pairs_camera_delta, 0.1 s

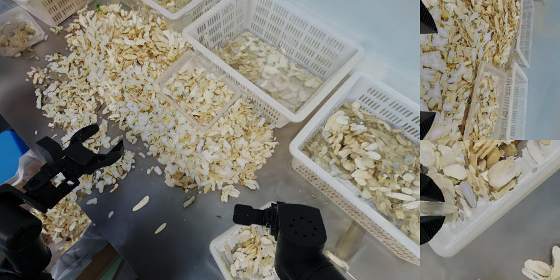R 206 264 715, 14 40 90, 14 -91 38, 19. L -293 -26 694, 49 -65 58, 86 46 -22, 94. Camera 815, 0 -39 -92

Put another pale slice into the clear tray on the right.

R: position x=+0 y=+5 z=+10 rotation rx=-0.1 ry=+0.0 rz=+0.0 grip=-2
